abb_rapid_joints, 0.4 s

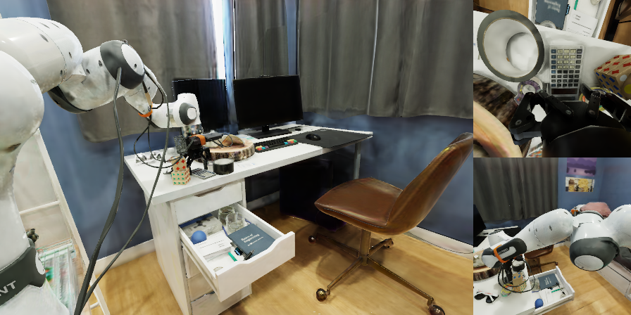R joints 54 70 -21 -53 19 118 -58, 572 516 7, 0 -6 -100, -100 -9 0, 78. Camera 126 -392 357, 57 77 -28, 79 -61 -7
MoveAbsJ [53.7,69.8,-20.7,-53.1,18.8,118.3,-57.8], vmax, fine, tool0;
g_MoveTo 77.9;

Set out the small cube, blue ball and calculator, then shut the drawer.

MoveAbsJ [53.7,69.9,-20.7,-53.0,18.8,118.3,-57.8], vmax, fine, tool0;
g_MoveTo 37.3;
